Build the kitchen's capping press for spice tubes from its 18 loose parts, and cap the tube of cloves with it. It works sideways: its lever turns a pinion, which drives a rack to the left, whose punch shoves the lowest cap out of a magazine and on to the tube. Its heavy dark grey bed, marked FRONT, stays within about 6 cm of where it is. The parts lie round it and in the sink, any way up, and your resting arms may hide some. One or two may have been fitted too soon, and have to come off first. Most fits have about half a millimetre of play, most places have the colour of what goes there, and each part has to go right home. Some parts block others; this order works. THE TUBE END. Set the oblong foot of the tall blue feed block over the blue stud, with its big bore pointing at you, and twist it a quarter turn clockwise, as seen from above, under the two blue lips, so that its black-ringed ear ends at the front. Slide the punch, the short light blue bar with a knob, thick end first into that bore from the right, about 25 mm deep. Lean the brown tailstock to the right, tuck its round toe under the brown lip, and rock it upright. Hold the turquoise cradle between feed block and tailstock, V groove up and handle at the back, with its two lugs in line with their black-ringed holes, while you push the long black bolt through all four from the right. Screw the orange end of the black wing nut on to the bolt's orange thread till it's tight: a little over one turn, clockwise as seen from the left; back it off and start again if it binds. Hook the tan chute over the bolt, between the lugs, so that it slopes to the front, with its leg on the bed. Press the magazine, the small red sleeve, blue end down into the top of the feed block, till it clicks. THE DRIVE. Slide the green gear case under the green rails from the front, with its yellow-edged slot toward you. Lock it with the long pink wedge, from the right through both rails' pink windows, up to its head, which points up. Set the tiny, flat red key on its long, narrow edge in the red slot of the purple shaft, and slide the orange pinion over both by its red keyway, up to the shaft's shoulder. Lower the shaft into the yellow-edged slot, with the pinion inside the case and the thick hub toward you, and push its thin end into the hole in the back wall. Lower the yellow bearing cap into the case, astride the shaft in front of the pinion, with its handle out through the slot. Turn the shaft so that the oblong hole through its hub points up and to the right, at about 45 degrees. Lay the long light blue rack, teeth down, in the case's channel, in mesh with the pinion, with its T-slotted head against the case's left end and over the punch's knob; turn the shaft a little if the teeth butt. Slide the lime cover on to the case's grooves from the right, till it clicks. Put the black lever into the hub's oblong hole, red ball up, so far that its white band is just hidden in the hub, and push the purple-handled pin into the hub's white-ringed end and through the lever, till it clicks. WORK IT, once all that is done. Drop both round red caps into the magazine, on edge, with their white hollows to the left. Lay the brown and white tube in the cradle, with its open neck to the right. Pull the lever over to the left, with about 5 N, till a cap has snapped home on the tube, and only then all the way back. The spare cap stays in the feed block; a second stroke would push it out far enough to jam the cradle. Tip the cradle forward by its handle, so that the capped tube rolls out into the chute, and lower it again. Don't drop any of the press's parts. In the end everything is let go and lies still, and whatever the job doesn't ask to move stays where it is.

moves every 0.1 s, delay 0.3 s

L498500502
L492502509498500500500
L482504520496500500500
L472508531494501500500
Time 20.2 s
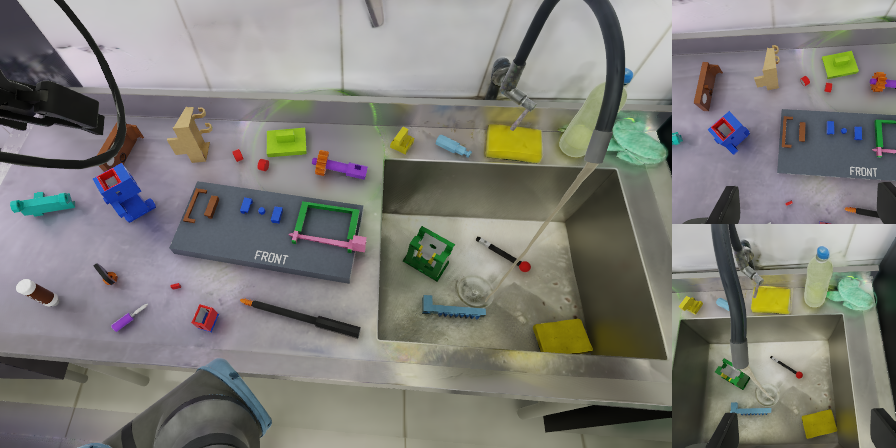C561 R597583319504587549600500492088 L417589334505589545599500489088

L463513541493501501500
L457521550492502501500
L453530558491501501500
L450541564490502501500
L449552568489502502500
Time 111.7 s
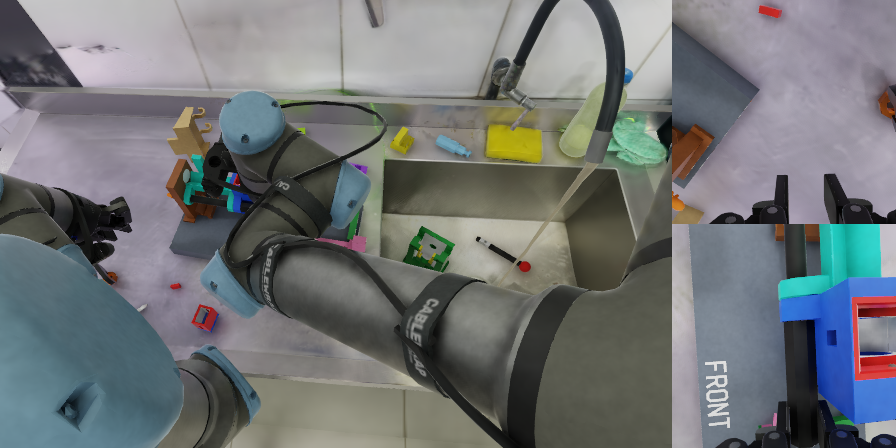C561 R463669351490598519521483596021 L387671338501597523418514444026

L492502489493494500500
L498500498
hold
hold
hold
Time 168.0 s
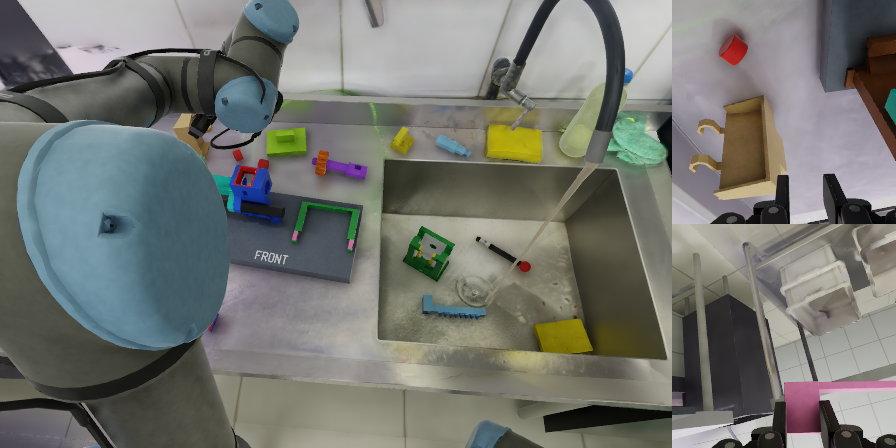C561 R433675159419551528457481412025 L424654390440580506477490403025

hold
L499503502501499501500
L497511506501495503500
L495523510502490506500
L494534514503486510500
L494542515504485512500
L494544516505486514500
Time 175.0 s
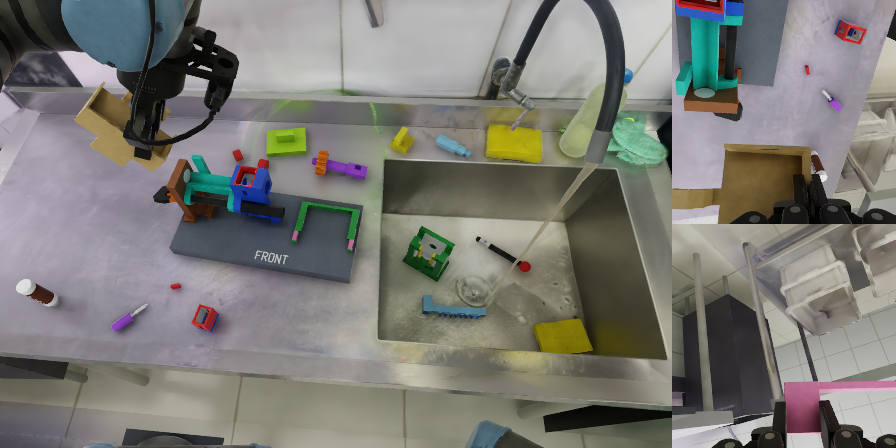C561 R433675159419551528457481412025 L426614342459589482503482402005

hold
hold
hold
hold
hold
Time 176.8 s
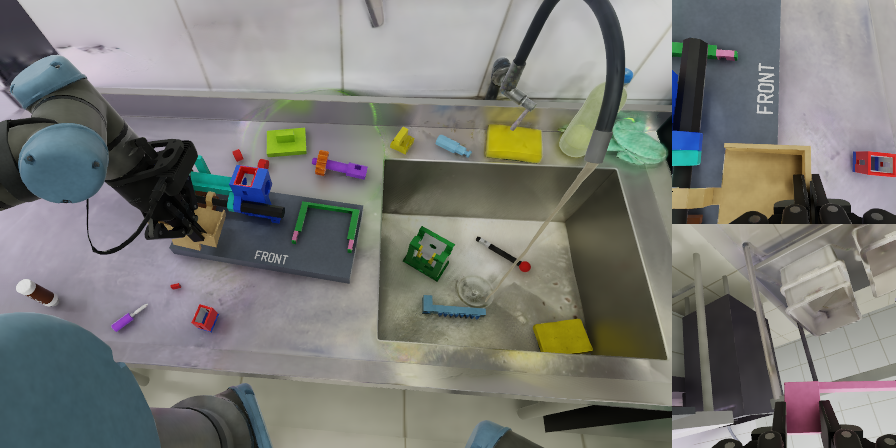C561 R433675159419551528457481412025 L434660334535592483485488402005

L501502501
hold
hold
hold
L500501503500501501495
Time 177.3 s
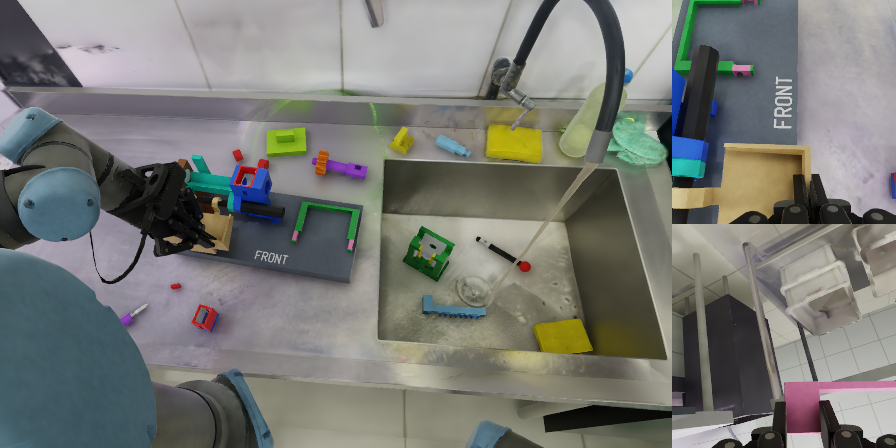C561 R433675159419551528457481412025 L435667335549587493485500401005

L501503505499501502495
L500504507499501503495
L500503506499500503495
L500502505
L500503503
L500504503
L500504502500500501495
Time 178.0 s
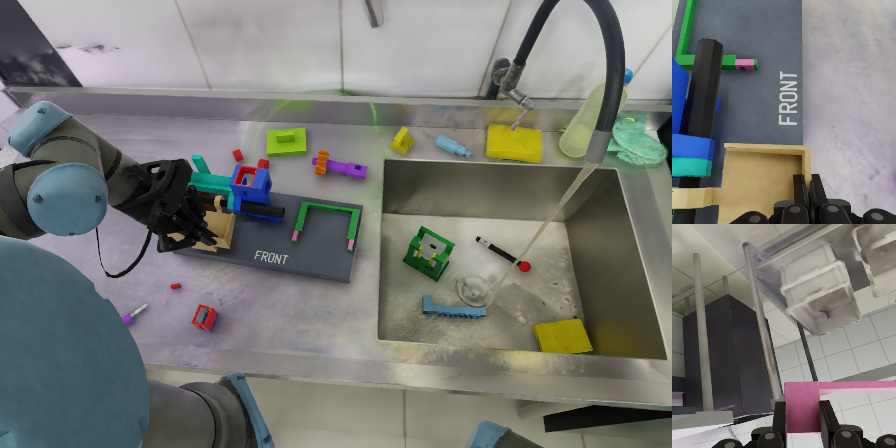C561 R433675159419551528457481412025 L436668337546588492485499401005

L501504502
L500503501
L500504501
L500503500
L500504500
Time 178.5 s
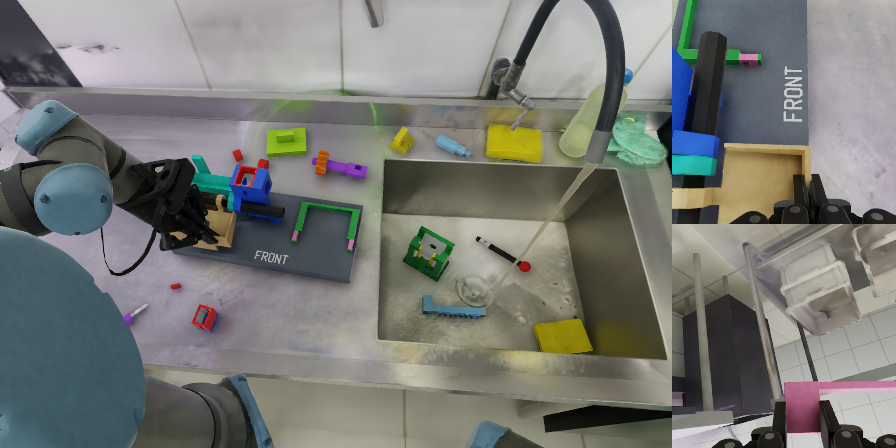C561 R433675159419551528457481412025 L436670338545589492485498401005

L501503499
L501503499
L501503499
L500503499
L500504499
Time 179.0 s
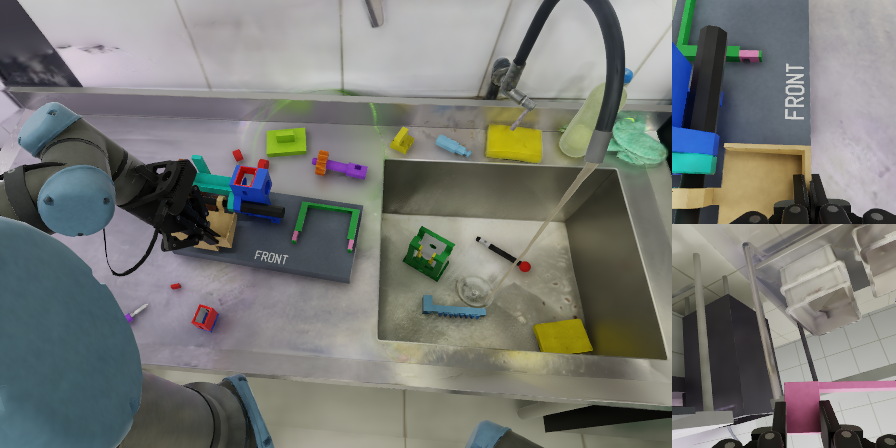C561 R433675159419551528457481412025 L436671338545589492485499401005

L500504499
L501504499
L501503499
L501503498
L500503498
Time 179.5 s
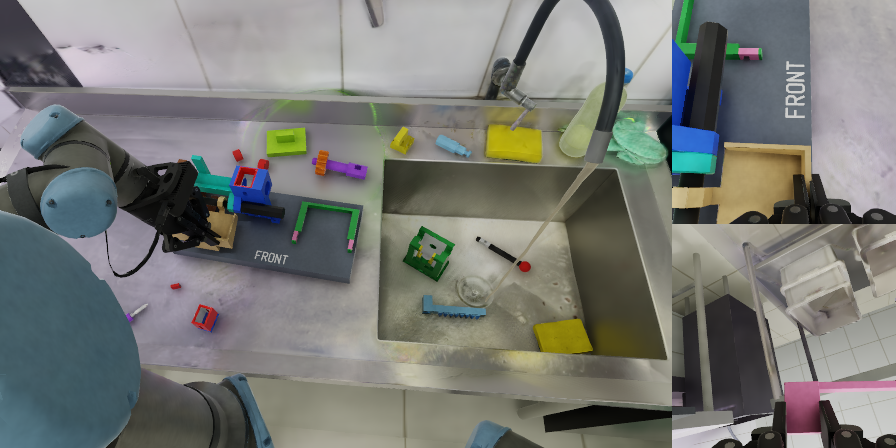C561 R433675159419551528457481412025 L436672338545589492485499401005

L500502498
L500501498
L500501498
L500501498
L500501498
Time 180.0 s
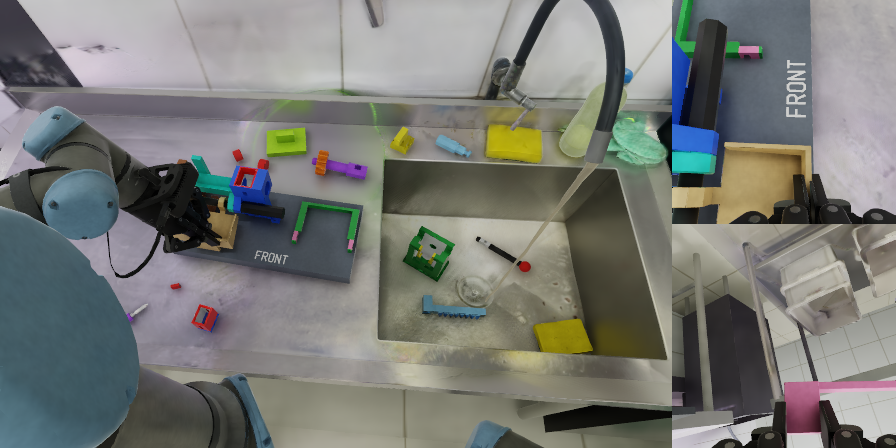C561 R433675159419551528457481412025 L436673338545589492485499401005

L500501498
L500501498
L500501498
L500501498
L500501498
L500501498
L500501498
L500501498499500501514
L500501498499500501510
L500501498499500501510
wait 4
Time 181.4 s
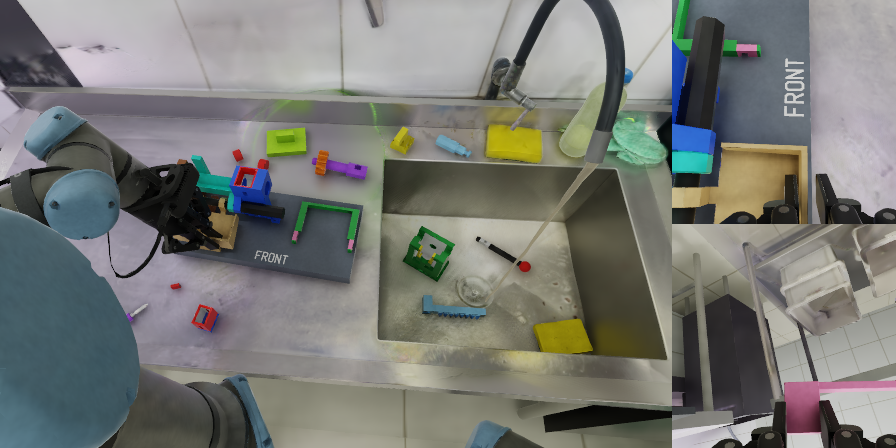C561 R433675159419551528457481412025 L436673338545589491485498401015

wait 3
L500495500
L500490500
L500484501
L500482501
L499482501
L499487501
L499488502
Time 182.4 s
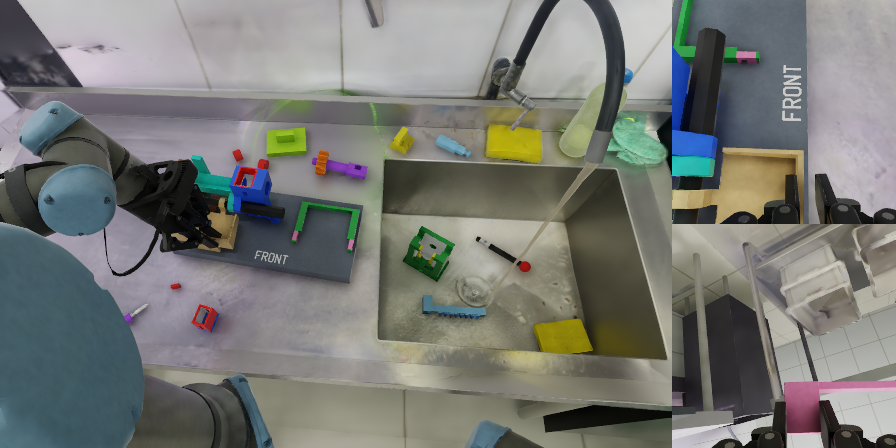C561 R433675159419551528457481412025 L436669338545589491485498401015

L499488502
L499490501
L499495501
hold
hold
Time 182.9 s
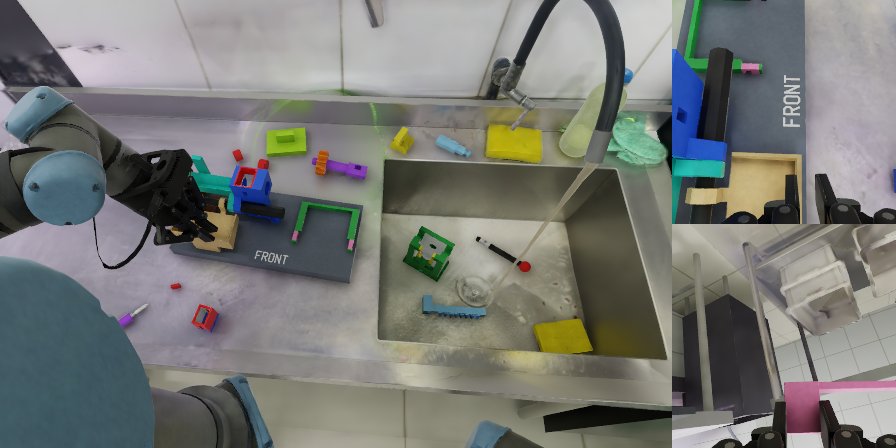C561 R433675159419551528457481412025 L436663338545589491485498401015

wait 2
L507497502501502501500
L528492504504506503500
L554485505507510506500
L571480503509513507500
L572480498508512506500
L552484497506509503500
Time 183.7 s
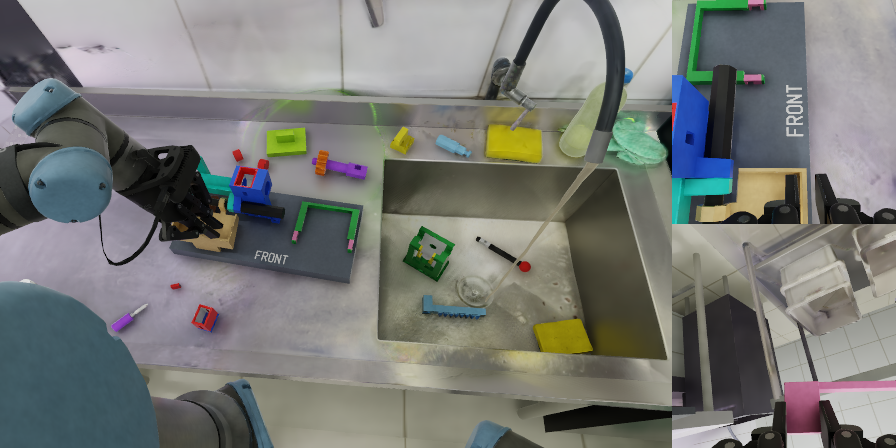C561 R433675159419551528457481412025 L441661339542590492481500402015

L526491498504504501500
L506497500
hold
hold
hold
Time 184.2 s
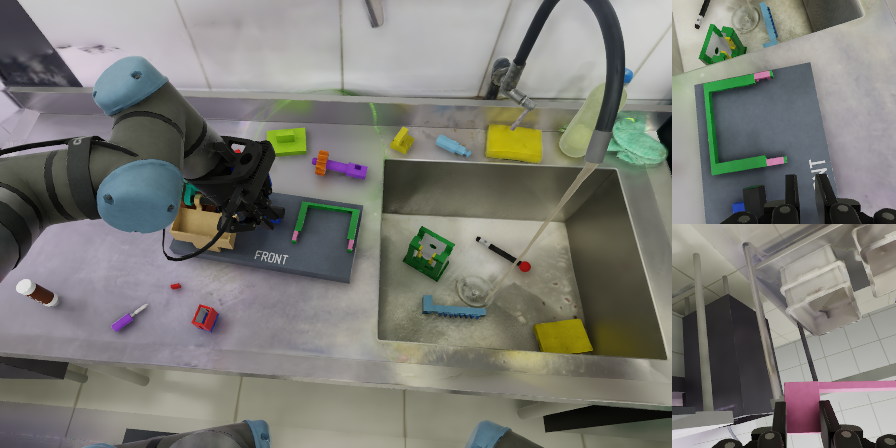C561 R433675159419551528457481412025 L464655338536593495467508406015

L502500504
L508498518501502501500
L519495538502504501500
L532494557504505501500
L546497571505506501500
L562503580506507501500
L579511584506508501500
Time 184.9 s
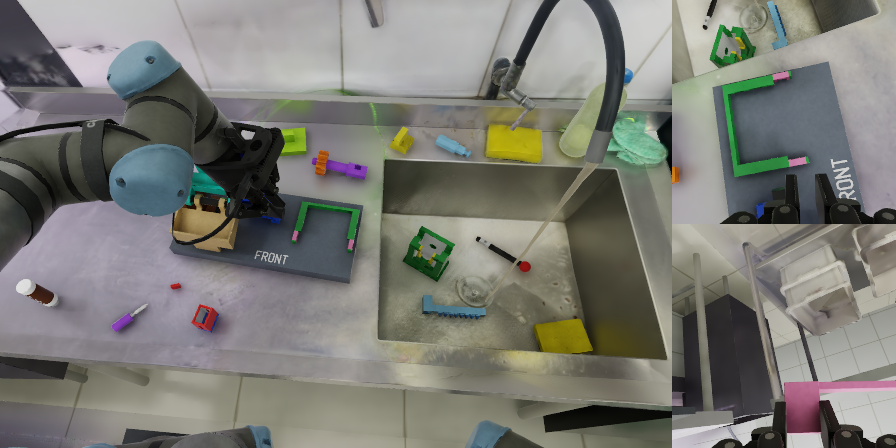C561 R433675159419551528457481412025 L468654347535594496464510407015

L595520581507508500500
L607529573507509499500
L614536560507509498500
L615541545506508498500
L609543530505507497500
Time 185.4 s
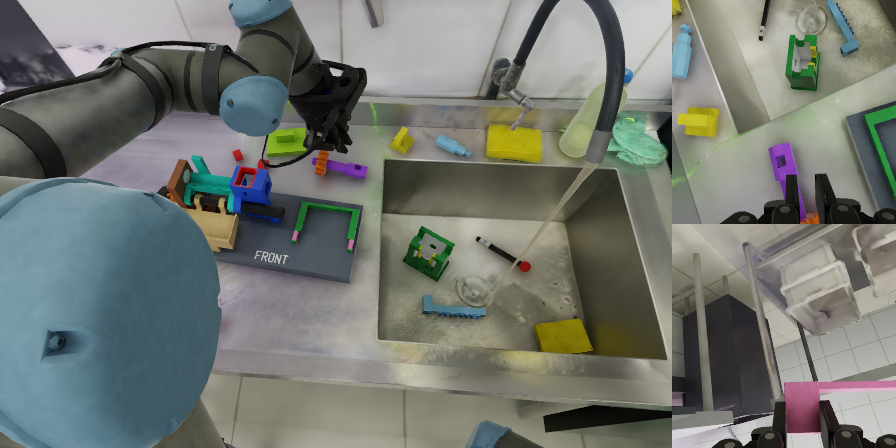C561 R433675159419551528457481412025 L501657382534594502454518413015

L595540518504506498500
L574533508503505498500
L547521503502503499500
L521511500
L506503500
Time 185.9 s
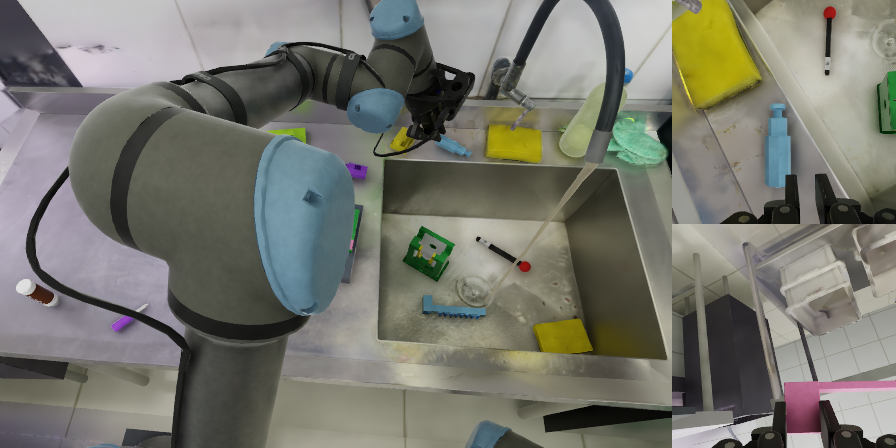C561 R433675159419551528457481412025 L552676399538592506445528421015

hold
hold
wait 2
L503506499500500500513
L506511500500500500513
L505510500500500500513
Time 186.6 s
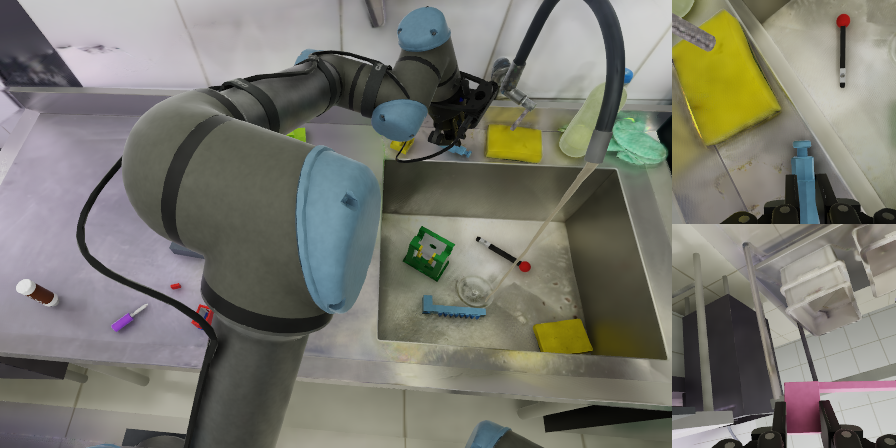C561 R433675159419551528457481412025 L557678399539592506444529422015

L504509501
L504509501
L505512501
L505511501
L503507501
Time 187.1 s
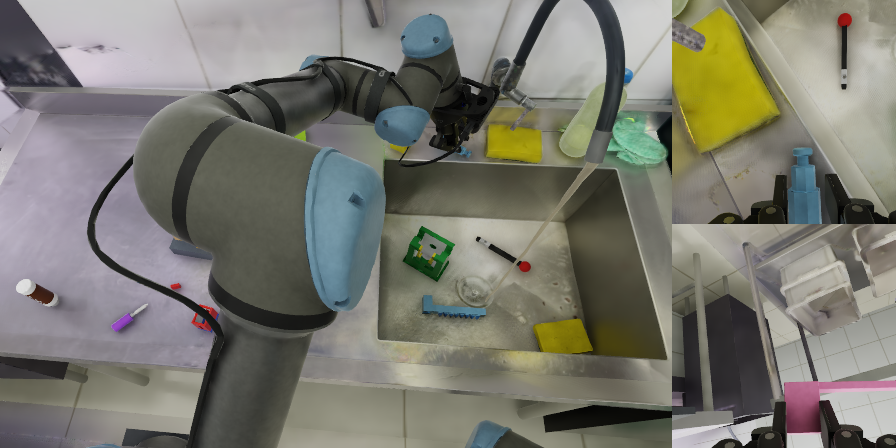C561 R433675159419551528457481412025 L559683399539592506444529422028

L503507501
L503507501
L503506500
L502504500
L501502501
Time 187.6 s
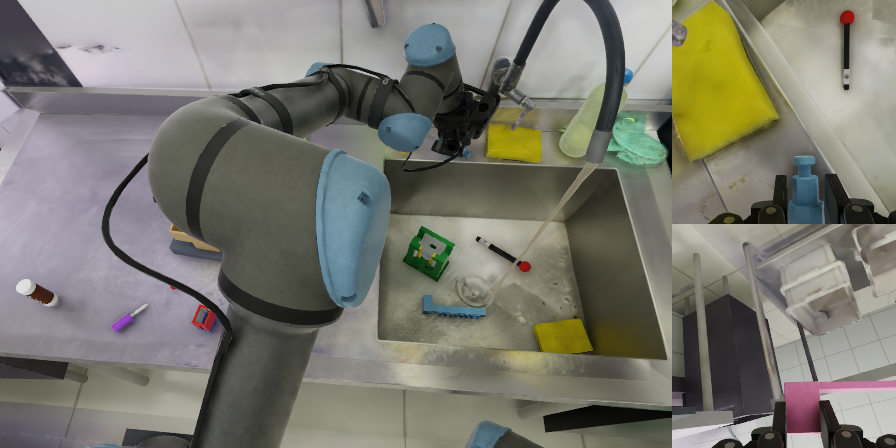C561 R433675159419551528457481412025 L560686399539592506444529422028

L501503501
L501502501
L501502500500500500472
L500501500500500500472
L500500500500500500473
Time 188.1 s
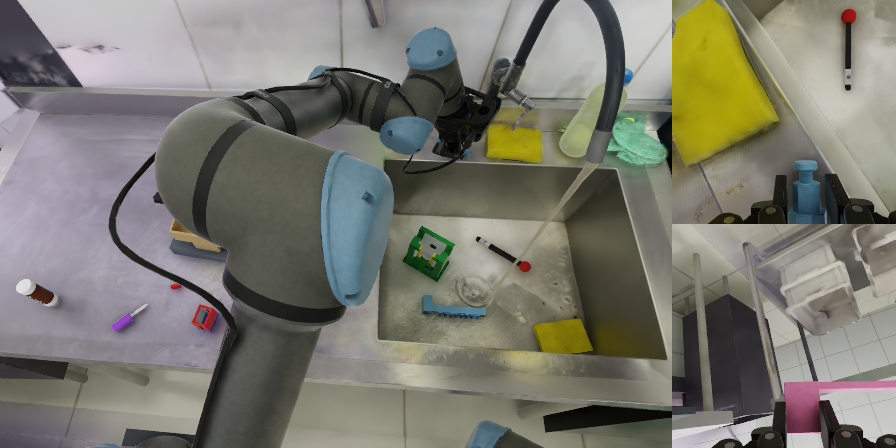C561 R433675159419551528457481412025 L561688399539592506444529422028

L500500500500500500481
L500500500500500500481
L500500500500500500481
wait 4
L500494500
L500489500
L500484500
L500482501
L500487501
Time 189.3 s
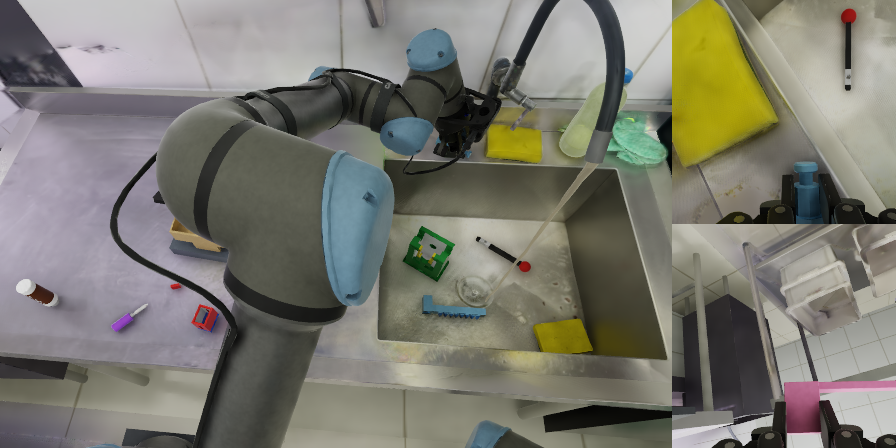C561 R433675159419551528457481412025 L561687399539592506444528422019

L500492501
L500497501
L500497501
L500498501
hold
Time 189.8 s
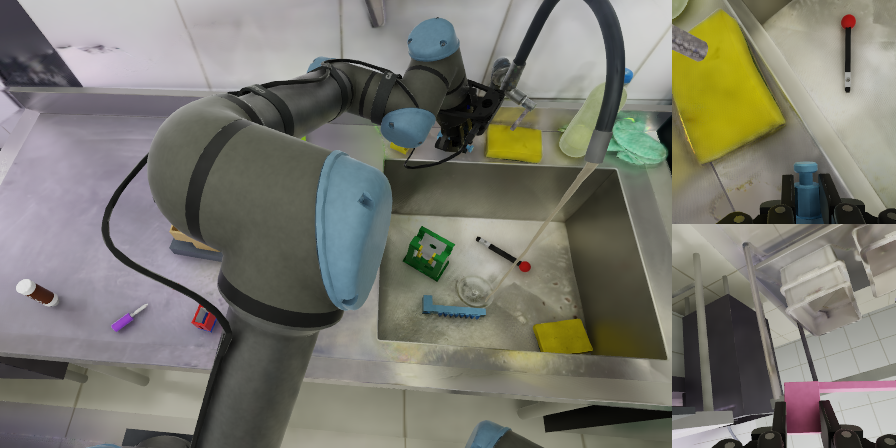C561 R433675159419551528457481412025 L561683399539592506444528422019

hold
hold
L488488495
L466468483
L456461477
L470475484
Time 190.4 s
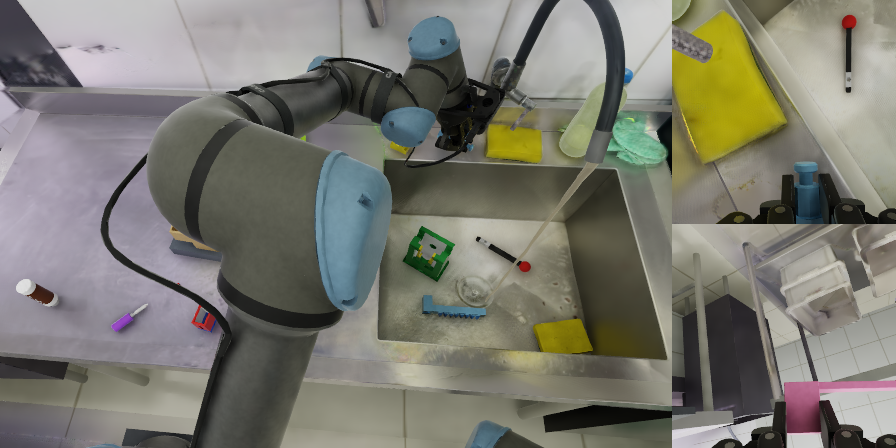C561 R433675159419551528457481412025 L561682399539592506444529422019

L490494495
L500502499
L500502499
L500502499
L500502499
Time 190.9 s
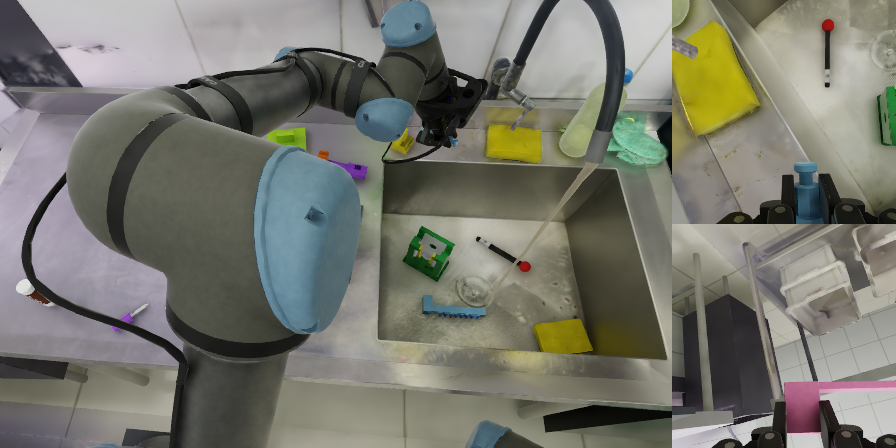C561 R433675159419551528457481412025 L550672394539592506444529422019

L500502500
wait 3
L488496499499498500490
L457487493497493502490
L415477481493487504490
L382469465489482506490
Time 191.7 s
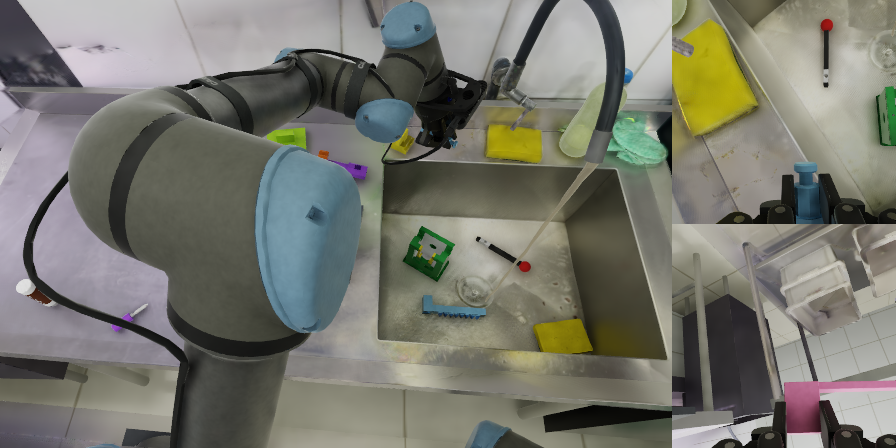C561 R433675159419551528457481412025 L549672393539592506444528422019

L369470446487479506490
L373475430486479506490
L390484423487480505490
L417491430489484503490
L449497451493489502490
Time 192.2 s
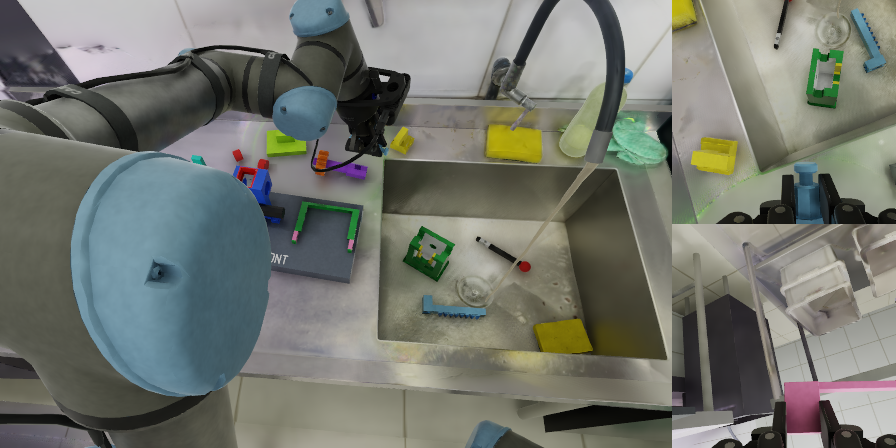C561 R433675159419551528457481412025 L501662376530595499466510407019

L478499477497495501490
L494500494
hold
hold
hold
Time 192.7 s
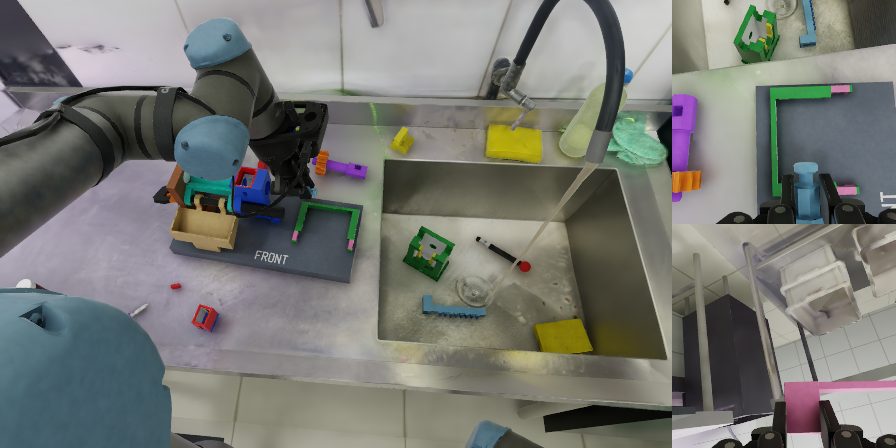C561 R433675159419551528457481412025 L479660356528596494480499402019

L496501499
L493502499502500501490
L492503499
L493501500
L493501501
L493500501
L493501501
L495500501
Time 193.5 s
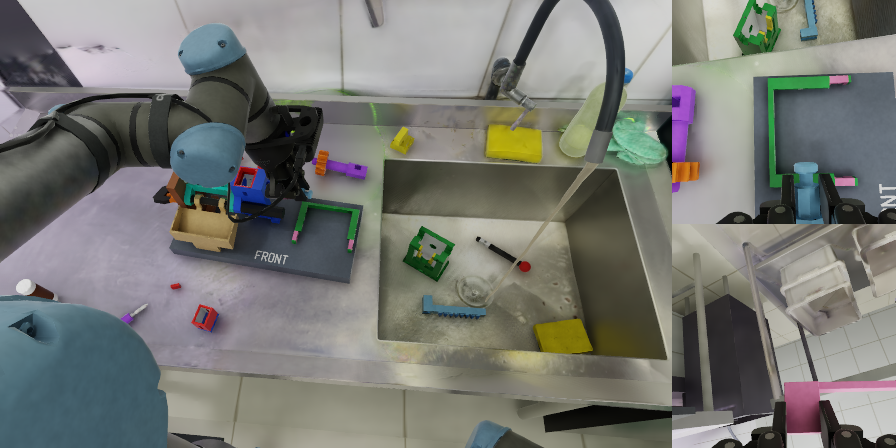C561 R433675159419551528457481412025 L476660356527596495480501402019

L495500501
L496500500
L495500501
L495500501
L495500501
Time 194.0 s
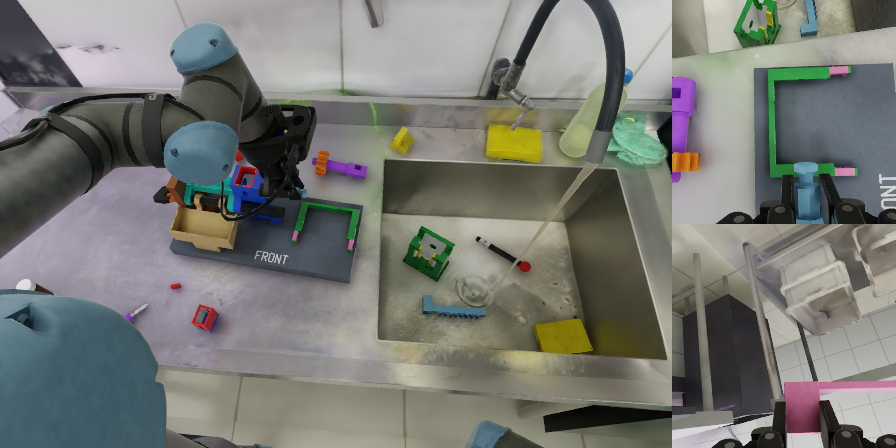C561 R433675159419551528457481412025 L473661357527596495480501402019

L496500500
L497500500
L497500500
L496500500
L497500500
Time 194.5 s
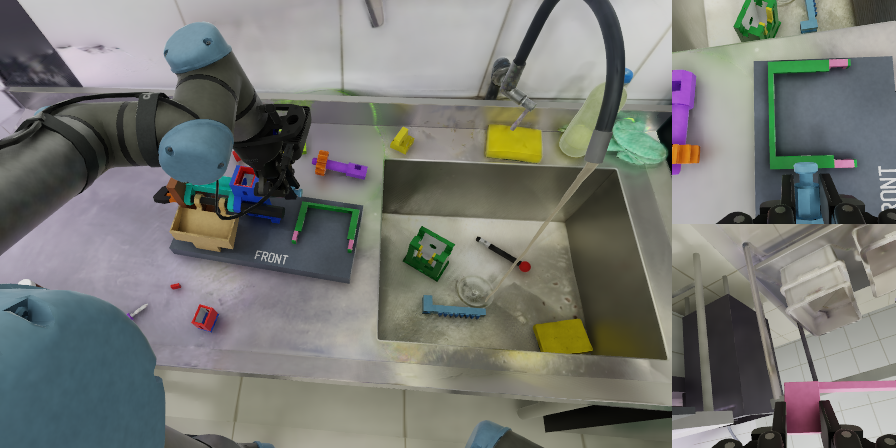C561 R433675159419551528457481412025 L472661357527596495480501402019

L497500500
L497500501
L497500501
L498500500
L498500500
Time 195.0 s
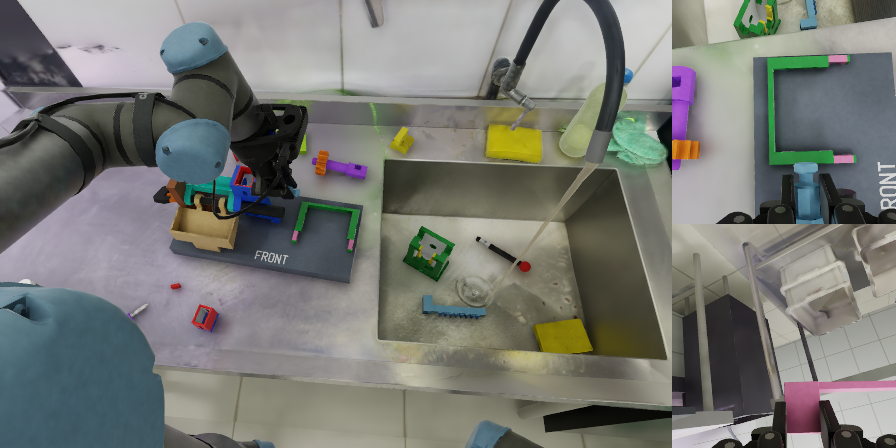C561 R433675159419551528457481412025 L470661357527596495480501402019

L497500501
L497500501
L496500501
L497500500
L498500500
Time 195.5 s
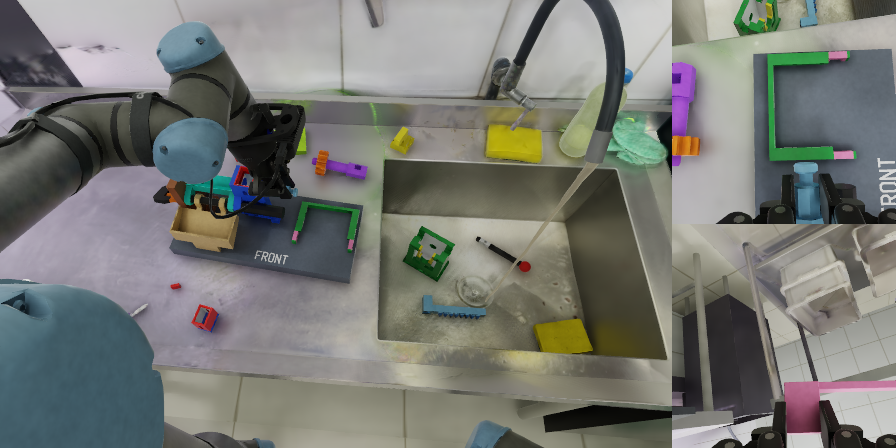C561 R433675159419551528457481412025 L469661357527596495480501402019

hold
hold
hold
L500500500500500500514
L500500500500500500512
L500500500500500500512
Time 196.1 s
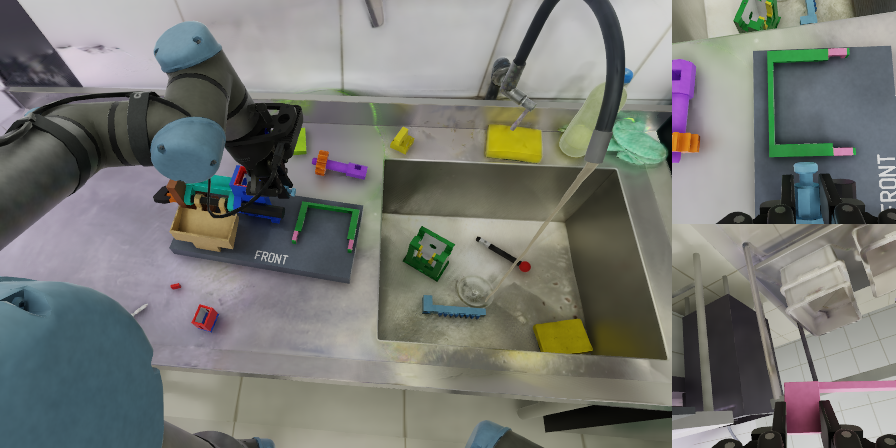C561 R433675159419551528457481412025 L469661357527596495480501402019

L500500500500500500506
hold
hold
hold
hold
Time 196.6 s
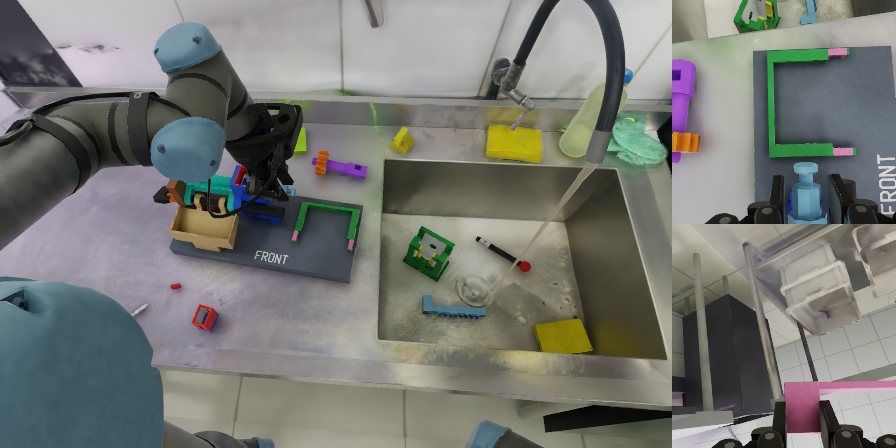C561 R433675159419551528457481412025 L469661357527596495480501402031

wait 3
L498494500
L497488501
L497489501
L497489502
L496488501
L497488501
L499494501
hold
